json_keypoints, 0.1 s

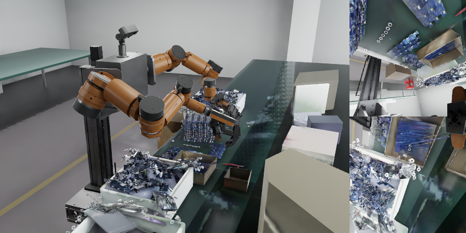R 582 -220 232, -22 -8 -97, -88 44 17, 38, tips -95 -77 146, -95 -114 151, -72 -132 148, -38 -90 41, -19 -109 34. L 475 74 244, -56 -72 -42, 81 -36 -47, 52, tips -97 73 150, -105 127 152, -80 145 151, -36 90 44, -18 109 35. Camera 855 -1678 901, -32 88 -34, 94 34 0
{"right": {"points": [609.4, -210.3, 348.5, 608.1, -232.8, 227.1, 556.6, -206.9, 236.9], "thumb": [-95.0, -76.8, 146.2], "index": [-95.3, -114.4, 151.1], "middle": [-71.8, -131.9, 147.7], "ring": [-37.7, -90.4, 41.3], "little": [-18.8, -108.9, 34.4]}, "left": {"points": [542.0, 159.6, 294.2, 504.0, 60.6, 227.4, 445.6, 86.7, 261.3], "thumb": [-96.7, 73.4, 149.7], "index": [-104.5, 126.8, 151.9], "middle": [-80.2, 145.0, 151.1], "ring": [-36.3, 90.2, 43.7], "little": [-18.2, 109.1, 35.5]}}

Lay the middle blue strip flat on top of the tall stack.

{"right": {"points": [609.5, -210.2, 348.6, 607.8, -232.6, 227.3, 557.2, -207.1, 236.9], "thumb": [-95.0, -77.1, 146.0], "index": [-95.1, -114.3, 151.2], "middle": [-71.9, -132.1, 147.9], "ring": [-37.7, -90.4, 41.4]}, "left": {"points": [496.5, 108.9, 288.2, 461.6, 28.4, 198.8, 401.8, 60.9, 221.7], "thumb": [-96.8, 73.4, 149.7], "index": [-104.8, 127.1, 151.7], "middle": [-80.3, 145.0, 151.1], "ring": [-36.7, 90.3, 42.9]}}
